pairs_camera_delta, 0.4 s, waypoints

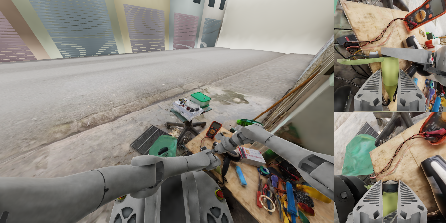R 346 358 786, -39 64 66, 90 9 43, 55. L 360 405 732, 45 49 75, 84 -52 -16, 60. Base. Camera 808, 1 -78 -62

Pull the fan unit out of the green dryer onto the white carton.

R: position x=-6 y=-12 z=+16 rotation rx=-0.1 ry=+0.0 rz=-0.2 grip=-6 | L: position x=+0 y=+0 z=+0 rotation rx=+0.0 ry=-0.1 rz=+0.0 grip=-6 | base forward=+0 left=+0 turn_left=+0.0
